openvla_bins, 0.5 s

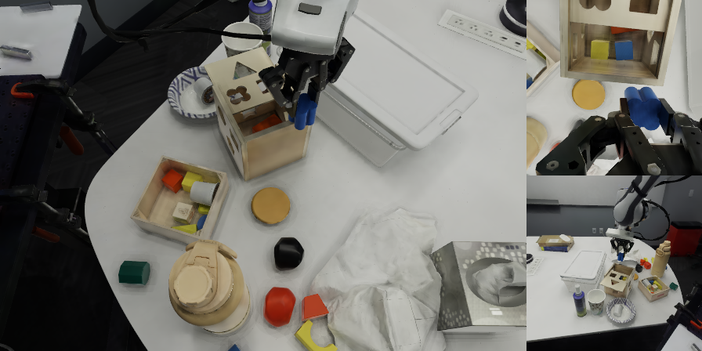R 59 -111 520, 0 47 88, 87 -44 23, 35. Camera 612, 0 -46 -89

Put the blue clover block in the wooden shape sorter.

114 122 139 128 132 135 0
